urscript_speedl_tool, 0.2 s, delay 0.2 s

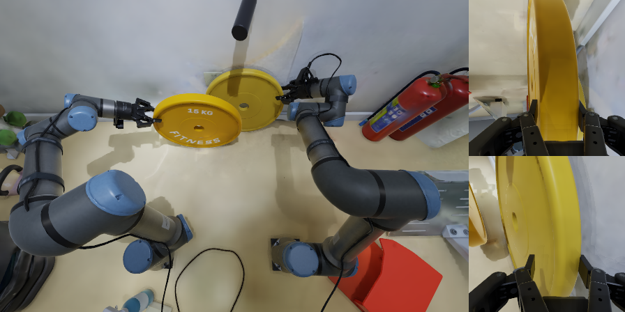R 218 726 649, -67 61 42, 45 -12 89, 56. L -357 718 514, 79 57 22, -21 -9 97, 48. Camera 1026, -1 92 40, 100 1 0

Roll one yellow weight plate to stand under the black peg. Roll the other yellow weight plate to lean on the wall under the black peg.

speedl(in_tool([-0.001, 0.001, 0.005, 0.00, 0.00, 0.00]), a=5) # right
rq_move(85) # right
speedl(in_tool([0.000, 0.000, 0.000, 0.00, 0.00, 0.00]), a=5) # left
rq_move(231) # left
